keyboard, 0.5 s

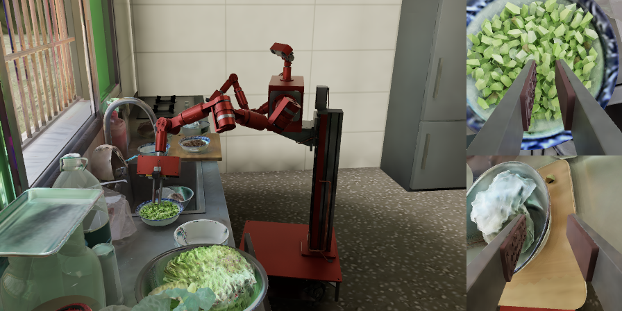R -187 641 2491, -62 73 -29, 3 39 92, 35. L -295 702 1426, -5 87 -49, -100 0 10, 15. Base. Head 31 46. Camera 784, 0 34 94, 100 0 0

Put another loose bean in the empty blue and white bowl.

R> x1 L> a2 f6 s2 e1 x1
